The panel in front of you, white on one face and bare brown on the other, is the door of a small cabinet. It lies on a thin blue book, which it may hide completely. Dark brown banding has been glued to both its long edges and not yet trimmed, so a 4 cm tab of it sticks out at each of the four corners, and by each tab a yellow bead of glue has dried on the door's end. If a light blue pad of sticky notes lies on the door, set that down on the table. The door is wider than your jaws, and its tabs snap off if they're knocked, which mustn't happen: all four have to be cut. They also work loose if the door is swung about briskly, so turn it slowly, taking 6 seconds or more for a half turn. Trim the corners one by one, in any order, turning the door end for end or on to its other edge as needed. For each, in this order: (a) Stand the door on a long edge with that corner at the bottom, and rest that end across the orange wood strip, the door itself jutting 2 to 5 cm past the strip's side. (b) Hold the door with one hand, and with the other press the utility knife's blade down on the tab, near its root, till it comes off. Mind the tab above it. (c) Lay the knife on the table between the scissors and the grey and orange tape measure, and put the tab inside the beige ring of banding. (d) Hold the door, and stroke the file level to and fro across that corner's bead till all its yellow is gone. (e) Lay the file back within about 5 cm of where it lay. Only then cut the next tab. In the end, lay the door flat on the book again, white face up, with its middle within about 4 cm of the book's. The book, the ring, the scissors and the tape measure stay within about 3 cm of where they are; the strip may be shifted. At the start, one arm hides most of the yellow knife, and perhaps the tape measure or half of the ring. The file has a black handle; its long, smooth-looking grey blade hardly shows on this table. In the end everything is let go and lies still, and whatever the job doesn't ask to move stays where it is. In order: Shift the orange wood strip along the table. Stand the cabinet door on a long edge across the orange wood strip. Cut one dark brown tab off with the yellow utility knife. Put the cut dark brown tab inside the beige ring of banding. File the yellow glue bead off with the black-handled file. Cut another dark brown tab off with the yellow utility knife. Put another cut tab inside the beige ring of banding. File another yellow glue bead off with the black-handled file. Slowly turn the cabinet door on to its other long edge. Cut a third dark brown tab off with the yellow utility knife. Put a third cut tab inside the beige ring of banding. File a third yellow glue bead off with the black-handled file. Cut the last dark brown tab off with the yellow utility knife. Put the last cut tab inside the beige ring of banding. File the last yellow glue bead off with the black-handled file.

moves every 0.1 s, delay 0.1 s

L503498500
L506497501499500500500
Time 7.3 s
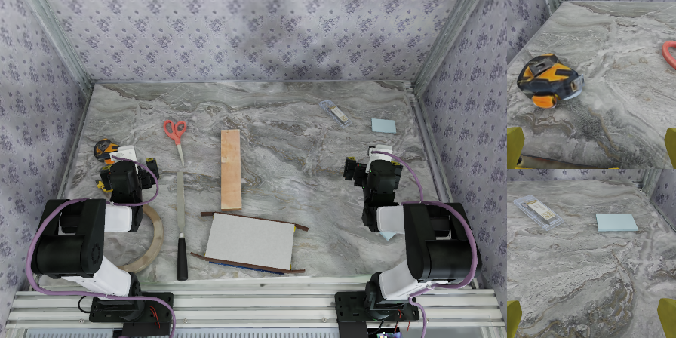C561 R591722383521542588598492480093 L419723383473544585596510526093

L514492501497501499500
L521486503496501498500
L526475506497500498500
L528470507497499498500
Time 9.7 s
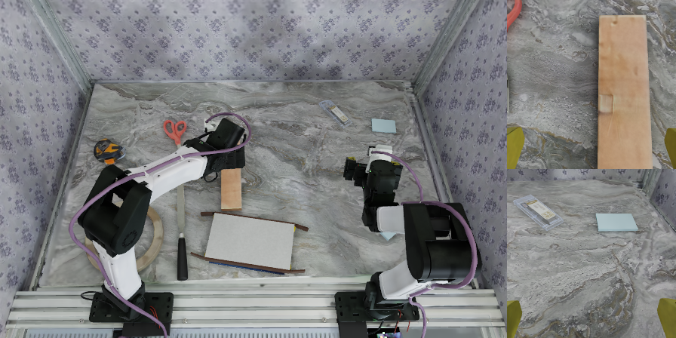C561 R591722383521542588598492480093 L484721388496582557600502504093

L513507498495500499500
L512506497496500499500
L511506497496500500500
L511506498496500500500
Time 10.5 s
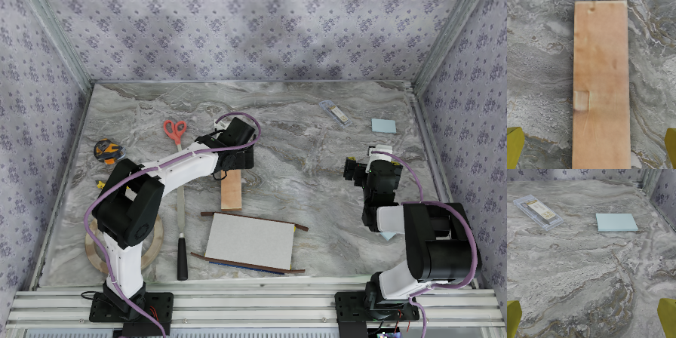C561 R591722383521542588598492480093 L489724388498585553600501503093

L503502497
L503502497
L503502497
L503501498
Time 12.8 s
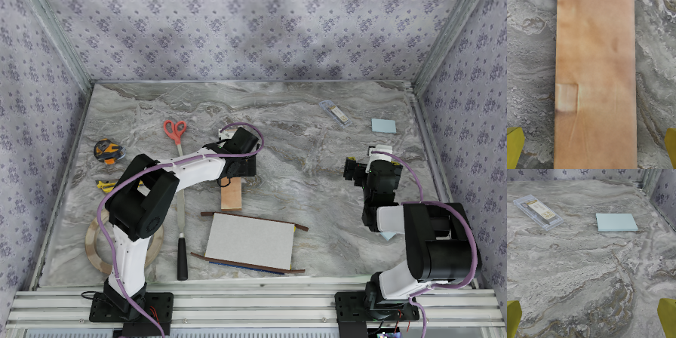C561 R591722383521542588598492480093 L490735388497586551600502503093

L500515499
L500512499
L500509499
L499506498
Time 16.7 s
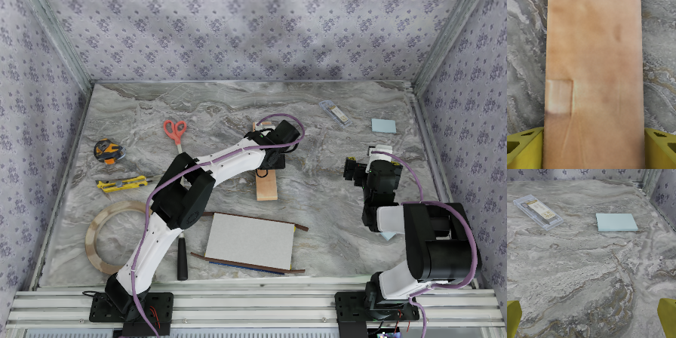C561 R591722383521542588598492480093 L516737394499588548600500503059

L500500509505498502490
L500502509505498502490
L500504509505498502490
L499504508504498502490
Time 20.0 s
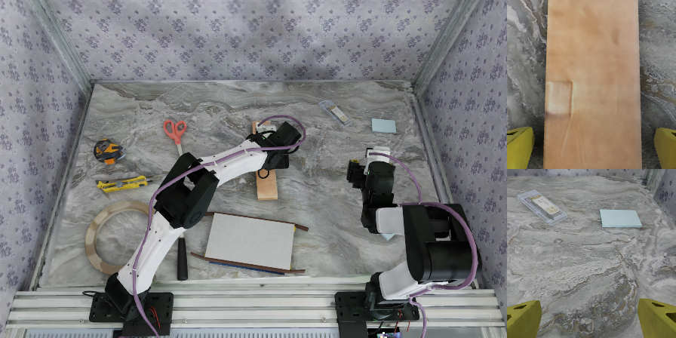C561 R589723382519544588598491483065 L516739396497586551600502504079

R475493472496493488500 L500466500
R477495470495493486500 L499463495498501499500
R478499468493494485500 L498461489496501499500
R479501467492494485500 L498459486495502499500
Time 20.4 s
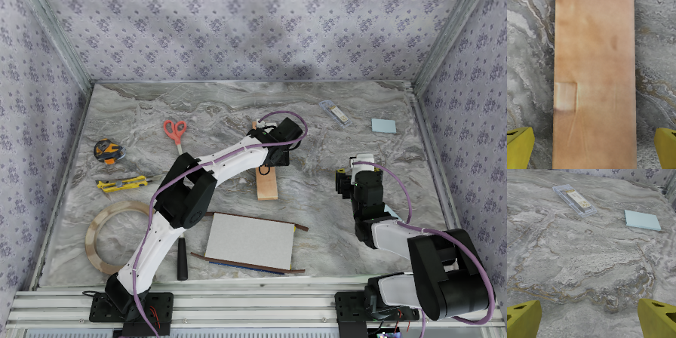C561 R576719372511544589598481497065 L516734396494587549600504504079

R480502466492495484500 L497461476491503498500
R481504465492496483500 L498464466488505497500
R486505468492497484500 L499470464487505496500
R488505468492497484500 L499475457484506496500
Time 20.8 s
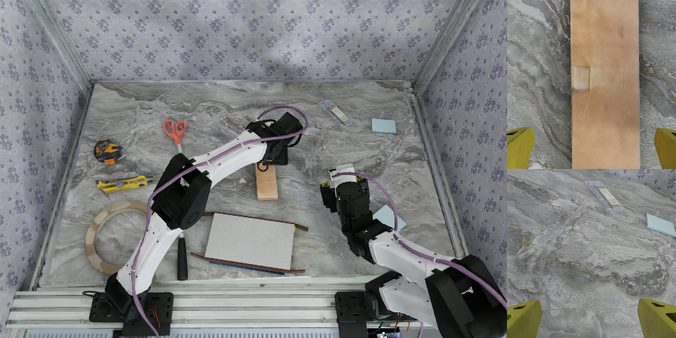C561 R566718364506547588595471509065 L514728391494590543600506502079

R488503468492498483500 L497481451480506497500
R490499474495499486500 L497484455482506497500
R488494476496499487500 L495487451480506498500
R486488476497499488500 L494489446478507497500
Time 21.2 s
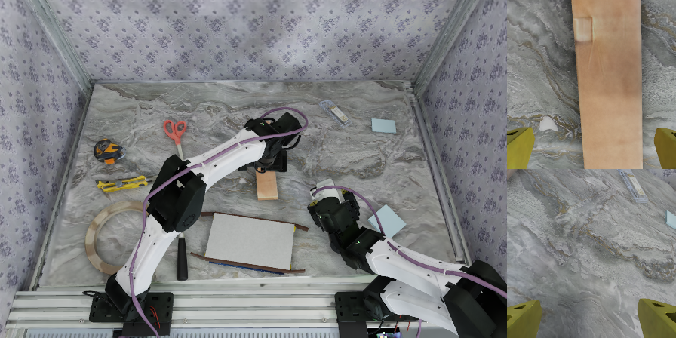C561 R559721354505554584588458522065 L514726382496595530600505498079

R488486481499500491500 L494490452481506498500
R487487480499500490500 L493493448479507498500
R488490477498500488500 L493494445478508498500
R490491481498500489500 L493494450480508498500
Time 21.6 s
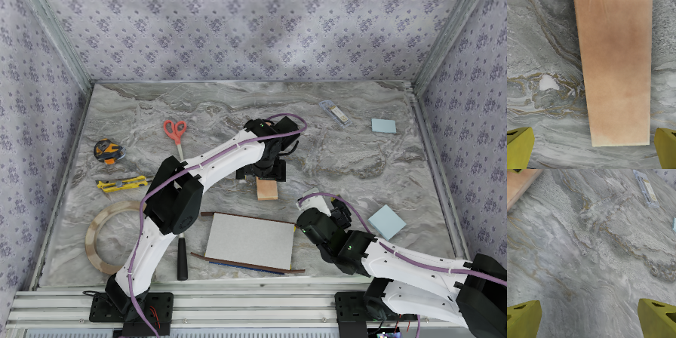C561 R551720347503557582582451531065 L512726371497599514600504494079

R488491479498499488500 L494492451480507498500
R487491477498499487500 L495491451480507497500
R488491480499499488500 L494491456483506498500
R486491481499498487500 L494490461485506498500
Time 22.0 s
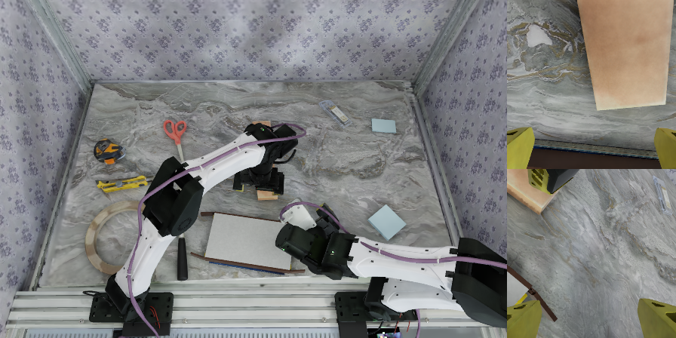C561 R543719339502561579573445540065 L510728361496600499599504489079

R486492481499497485500 L495488467487505497500
R486492484499497486500 L496487472489504497500
R482492483499495485500 L496487477491503498500
R481493483498494484500 L496486480493503498500
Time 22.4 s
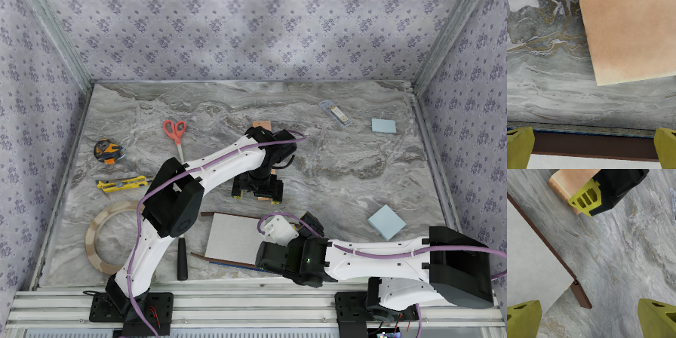C561 R534719332502564577564440548065 L510728356496600491599503486079

R482494483498493484500 L497486482494503498500
R479495482497492484500 L497487483494502498500
R478496480495491482500 L497487483495502498500
R480497482495492483500 L497488486496502498500
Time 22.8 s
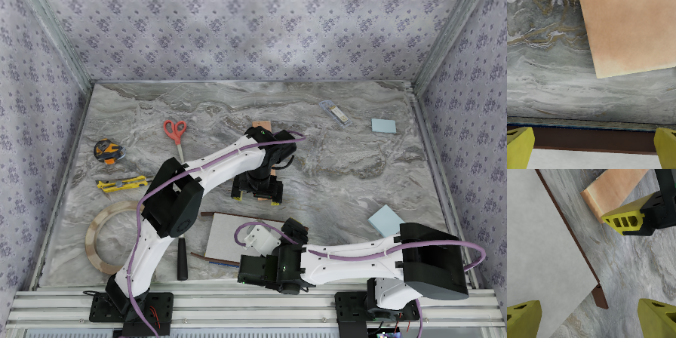C561 R525718327503566575552435556065 L509728354496599489599502485079

R480499480495491482500 L498492490497501499500
R481500479495490480500 L499498495
R482500480495490480500 L499502498
R485502482495490481500 L499503500
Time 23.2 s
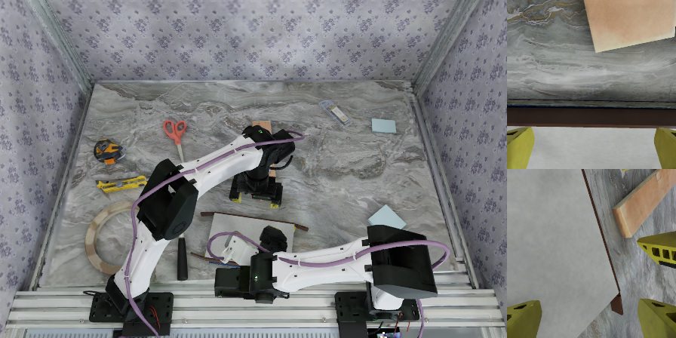C561 R512719320503571571537434565065 L509724351498599486599500484079

R492503486496491482500 L500503501
R495504488497492483500 L500503501
R496504489498493485500 L500503501
R497502491498494486500 L500502501
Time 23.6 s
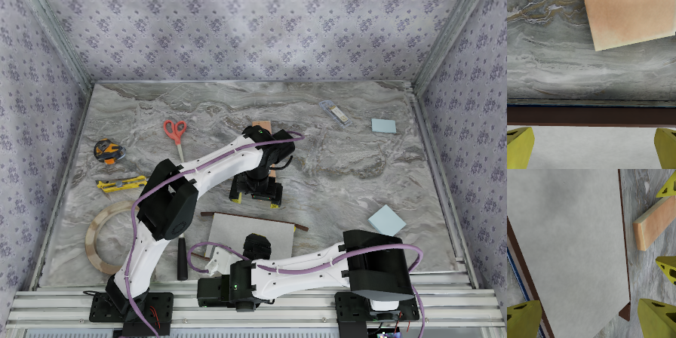C561 R507721316505573568527434570065 L509724351498599486599500484079

R500500493499496488500 L500502501
R502500495499496489500 L500502501
R503501495500496489500 L500502501
R503502495500496489500 L500502501
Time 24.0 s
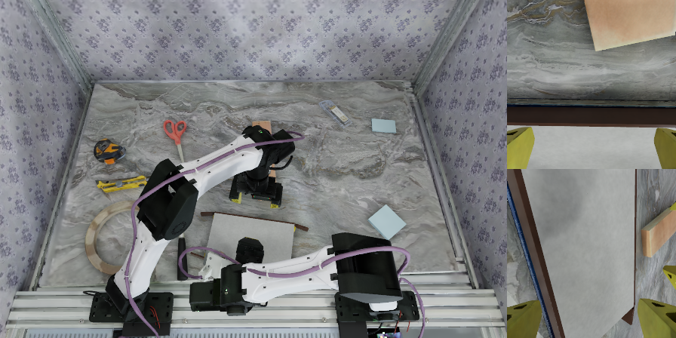C561 R504722314506575566521434572065 L509724351498599486599500484079

R502502495500496489500 L500502501
R502501495500496490500 L500502501
R504499496500497491500 L500502501
R505498497500498491500 L500502501
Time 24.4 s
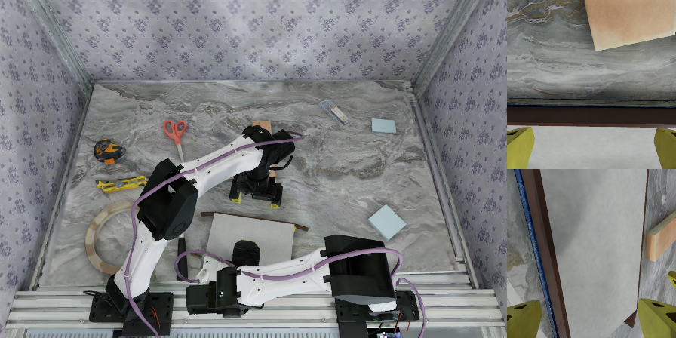C561 R503724313506575566517434573065 L509724351498599486599500484079

R507498498501498492500 L500502501
R507498499501498492500 L500502501
R508498499501498492500 L500502501
R508498499501499492500 L500502501
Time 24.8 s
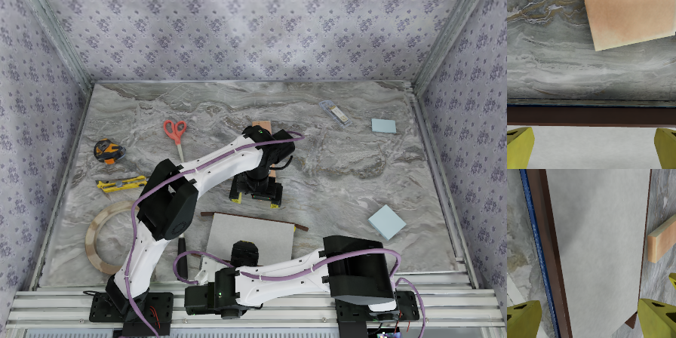C561 R502724313506575565516435574065 L509724351498599486599500484079

R507498499501499493500
R506498500501499495500
R506498501501500496500
R504498501
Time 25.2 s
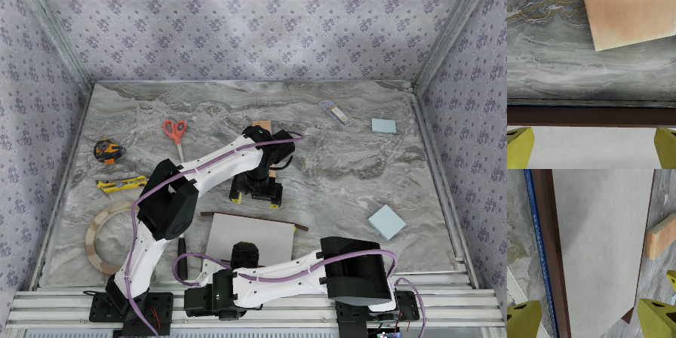C561 R504724312509575566512434574065 L509724351497599486599500484079

R501498501
hold
hold
hold
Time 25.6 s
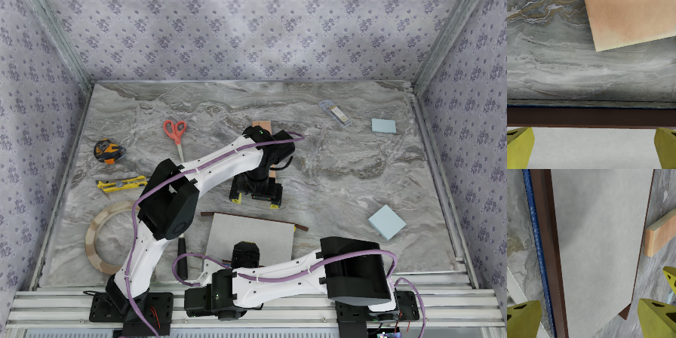C561 R504723312511575566511433574065 L509725351497599485599500484079

hold
R499502501 L500501500500500499490
R499504501 L500503500500500499490
R499511501 L500509499500500499495
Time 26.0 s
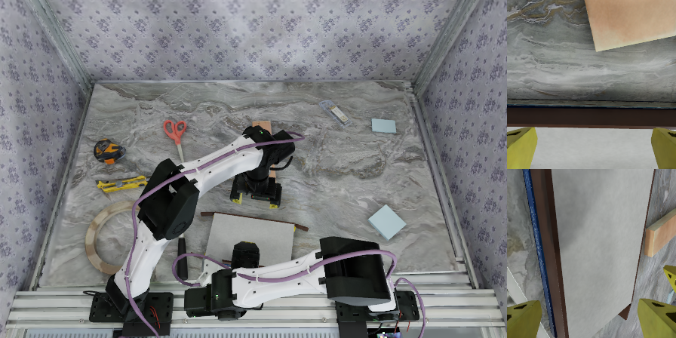C561 R505724312511575566511433574065 L509725351497599485599500484072

R498516501 L500514499
R498521502 L500518498
R499522502 L501518499
R501521503 L502517499
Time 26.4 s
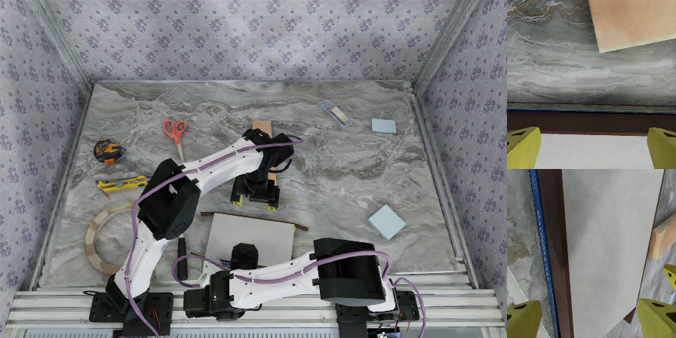C561 R504727312512574566510433574065 L508728350497599485599501484070

R500516503 L503513500
R500514503 L503513500
R500513504 L503513499
R502514505 L502515498
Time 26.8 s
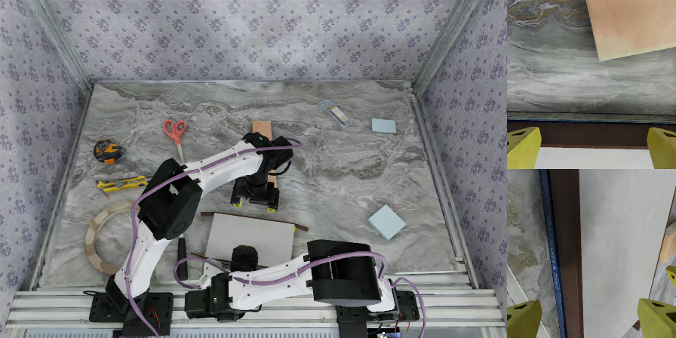C561 R504730312511575566511433574065 L508731351497599485599500484070

R503514505 L501514497
R503512505 L502512497
R502511505 L502511497
R502509505 L503509498
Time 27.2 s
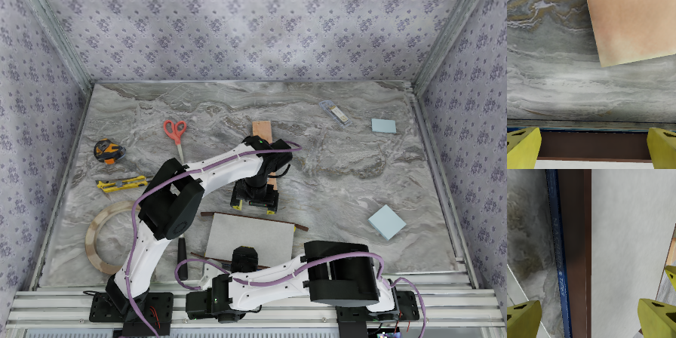C561 R504733312511575566511433574065 L508733350497599485599500483070

R503508504 L502508498
R503507504 L502506498
R504506504 L501506498
R504506505 L501506498
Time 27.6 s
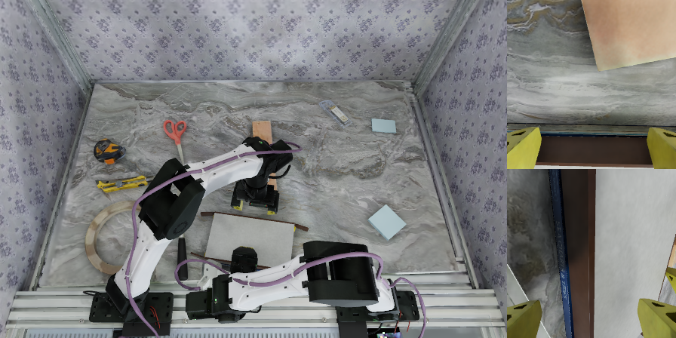C561 R503733312510575566511434574065 L508734350498599486599500483070

R504506504 L501506498
R503504504 L501504498
R500502504 L501502498
R499501503
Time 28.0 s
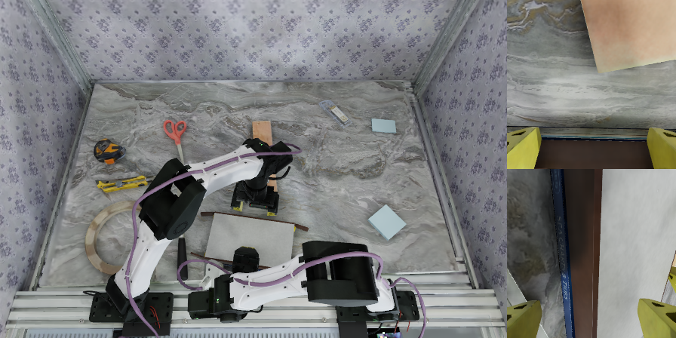C561 R504735313511575566511433574065 L508735350497599486599500483070

hold
hold
hold
hold
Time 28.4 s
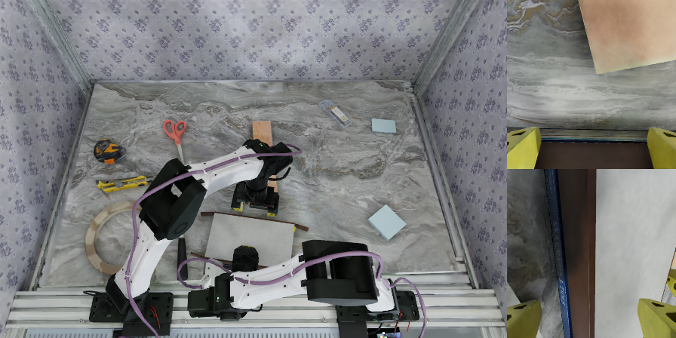C561 R504735314510574566511433573065 L508736350498599486599500483070

R501500500 L500499498
R501500501 L501499497
R501500503 L501499493
R501499504 L501498490
R501499504 L501496488
R501499503 L502493489
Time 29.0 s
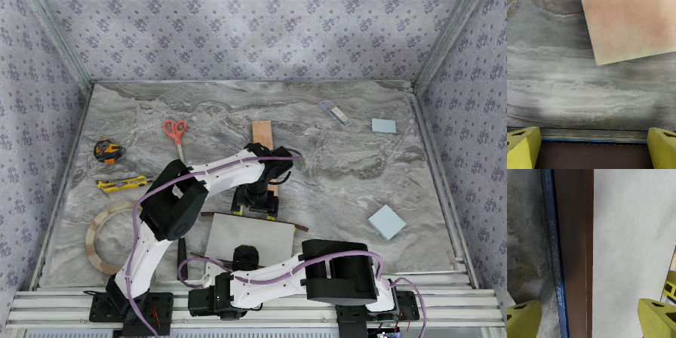C561 R504735315511574566511433573065 L508738347496599485599501483070

R501500502 L502489487
L501487486
L501486486
L501486486
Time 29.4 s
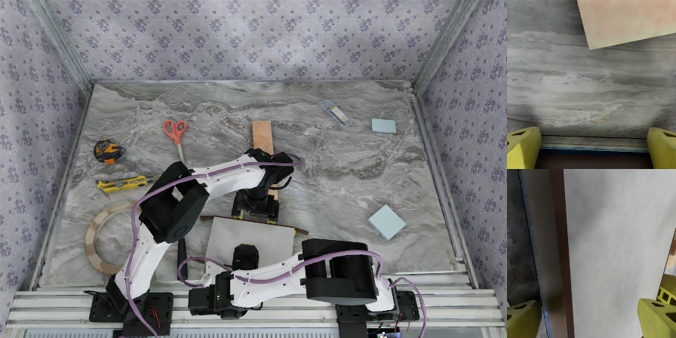C561 R504735315511574567510432573065 L508739345497599485599501483070

L501486487
L500486486
L500486486
L500486486
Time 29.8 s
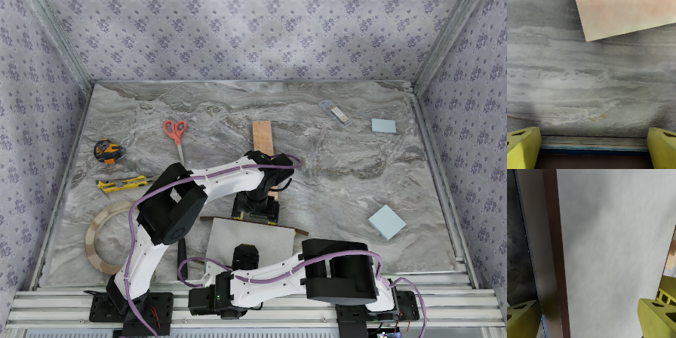C561 R504735315511573567510432573065 L509739345498599488599500483070

L500486486
L500487486
L500487486
L500486486
L499488487
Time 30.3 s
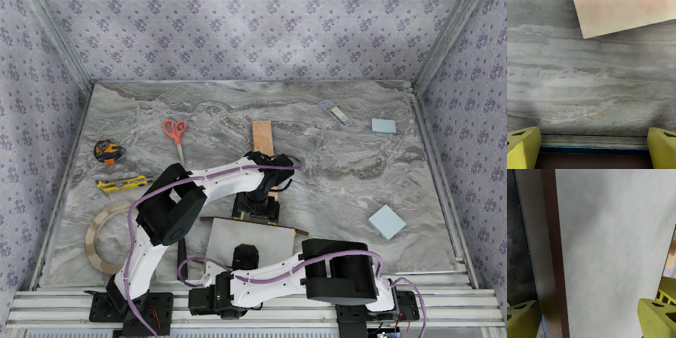C561 R504735315510573567510432573065 L509738344498599489599500483070

L497491489497500501500
L495496495497500502500
L494499496497500502500
L494499496497500502500
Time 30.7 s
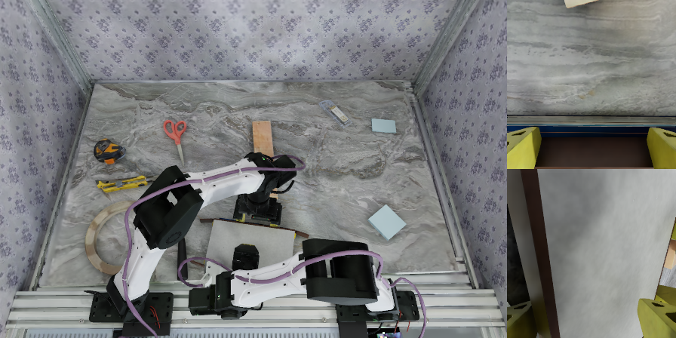C561 R504735315510574567510432573065 L510736342499599488599499483070

L494499496497500502500
L494499496497500502500
L494499496498500502500
L495499496498500502500
L495499496498500502500
L495499496
L496499496
L496499496
L496500496
L496500497
L496500496
L496500497
L496500496
L496500496
L496500496
R500498500 L496500497
R500496500500501501500 L496500497
R500490500502501500500 L496500497
R500484499503501500500 L496500496
R500478499506501500500 L496500497
R500471499508501499500 L497500497
R501465501511501498500 L498501499
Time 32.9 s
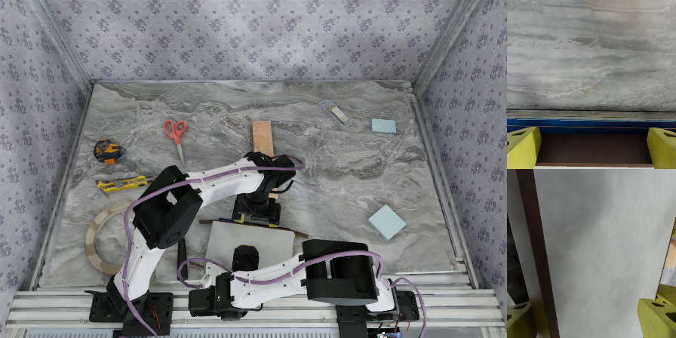C561 R504735314510574567511433573065 L509735341498599486599499484070

R502461504514501497500 L500501503
R504461507517500497500 L502502505
R504461510519500496500 L503502506503501499500
R504463514518500496500 L503502506503501499500
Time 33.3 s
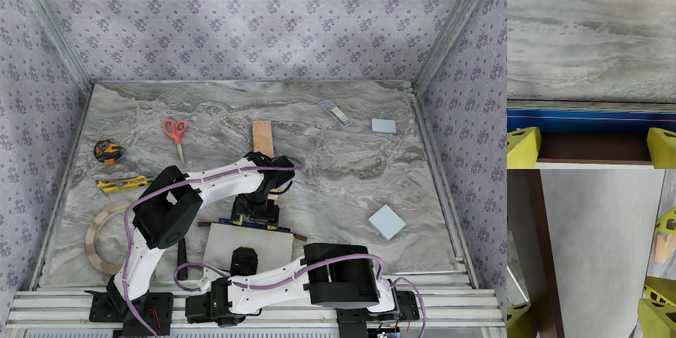C561 R503730312510571569512430570065 L508735340497599484599500484070

R505464517516500496500 L503502506503501499500
R505467520512499497500 L503502506
R505468522508499497500 L502502505
R506468523505499498500 L502502505
